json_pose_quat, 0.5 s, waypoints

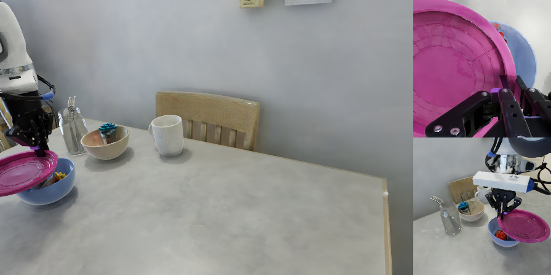R 580 216 126, -1 3 -100, 94 35 0, 11. Camera 283 -465 431, 76 46 -45, 49 -87 -8
{"arm": {"position": [0.580, 0.216, 0.126], "rotation": [0.011, -0.572, -0.820, -0.011], "gripper": 0.011}}

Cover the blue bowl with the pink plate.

{"arm": {"position": [0.586, 0.213, 0.127], "rotation": [-0.001, -0.578, -0.816, 0.000], "gripper": 0.000}}
